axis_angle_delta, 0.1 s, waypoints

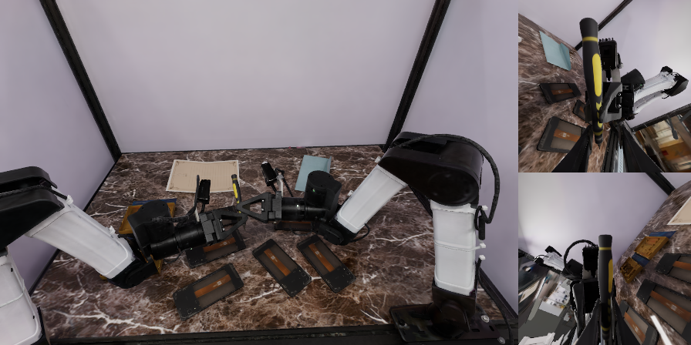R 242 4 174, 12 99 5, 56 -3 -83, 11. L 212 8 166, 29 -96 -2, -54 -18 82, 32. Camera -183 1 622, 77 -7 -63, -10 -99 -1

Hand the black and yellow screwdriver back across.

right position: 0.0 0.0 0.1; rotation: -0.58 -0.12 -0.81 0.4; gripper: 0.0
left position: 0.1 -0.4 -1.0; rotation: 0.76 0.62 -0.19 1.8; gripper: 3.0
